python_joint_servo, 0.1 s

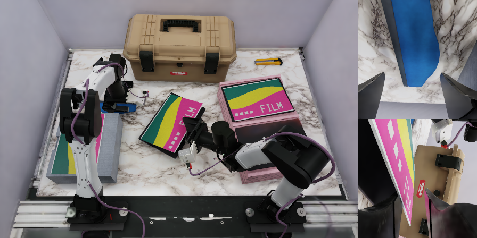R joints 43 98 27 53 -16 -95, 300 -3 104, 47 83 -30, 15 25 96, 33. L joints -6 126 97 -57 1 88, 437 298 38, 7 -1 -100, -99 8 -7, 81. Camera -156 25 960, 49 0 -87, 0 -100 0
right.servo_j([0.752, 1.704, 0.468, 0.933, -0.278, -1.666])
right.gripper.move(0.033)
left.servo_j([-0.110, 2.190, 1.699, -1.002, 0.018, 1.544])
left.gripper.move(0.081)

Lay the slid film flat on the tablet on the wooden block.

right.servo_j([0.754, 1.701, 0.471, 0.927, -0.275, -1.666])
right.gripper.move(0.059)
left.gripper.move(0.082)
